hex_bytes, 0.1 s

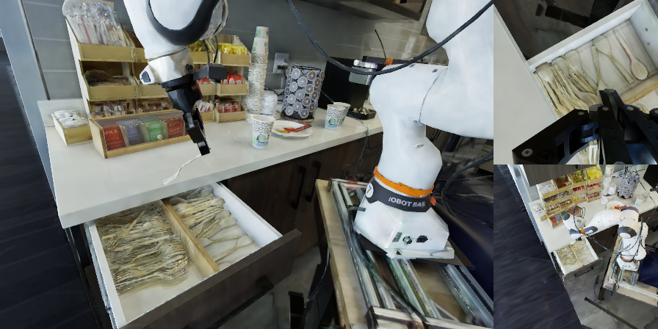R -81 237 529, 34 94 2, 16 -4 -99, 6. Camera 361, 4 46 89, 100 -9 0

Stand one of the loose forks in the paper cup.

8C873879C7EC8A0823FFF
